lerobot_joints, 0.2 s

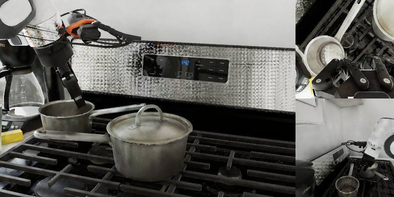R joints 9 2 -11 -136 -5 162 -144, 600 -18 176, 41 -5 -91, -50 -85 -18, 44. Camera 35 -647 432, 77 57 -29, 60 -80 0
{"j1.pos": 9.3, "j2.pos": 1.8, "j3.pos": -10.9, "j4.pos": -136.2, "j5.pos": -5.4, "j6.pos": 161.9, "j7.pos": -144.0, "grip.pos": 50}

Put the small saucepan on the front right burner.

{"j1.pos": 6.9, "j2.pos": 6.7, "j3.pos": -8.4, "j4.pos": -126.0, "j5.pos": 12.1, "j6.pos": 148.5, "j7.pos": -165.0, "grip.pos": 50}
